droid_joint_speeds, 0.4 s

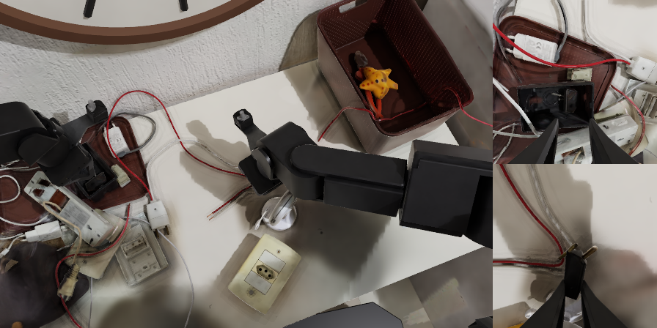R joints -39 4 76 -70 -50 -39 67, 527 41 48, 13 9 -99, 40 -92 -3, 16. L joints 49 -41 -60 45 44 -57 -49, 590 355 90, 2 -20 -98, -86 -50 8, 32. Torso joints 20. Base. Camera 238 134 834, 38 -8 -92, -20 -98 0

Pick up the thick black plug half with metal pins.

[-0.03, 0.02, 0.01, -0.10, 0.02, -0.06, 0.08, 1.00, 0.00, 0.00, 0.00, 0.00, 0.00, 0.00, 0.00, 0.68, 0.000, 0.000, 0.000, 0.000]
